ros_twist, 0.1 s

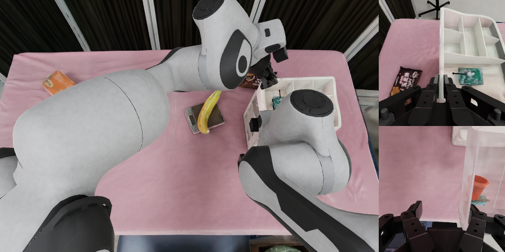R 373 -229 160, -15 3 -99, 3 -100 -3, 64. L 617 -269 251, 2 -61 -79, -100 -4 0, 7. Camera 234 -35 849, 37 0 -93, 0 -100 0

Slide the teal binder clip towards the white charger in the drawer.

right_twist: {linear: {x: 0.000, y: 0.000, z: 0.000}, angular: {x: 0.00, y: 0.00, z: 0.00}}
right_gripper: {position: 0.064}
left_twist: {linear: {x: 0.000, y: 0.000, z: 0.000}, angular: {x: 0.00, y: 0.00, z: 0.00}}
left_gripper: {position: 0.000}
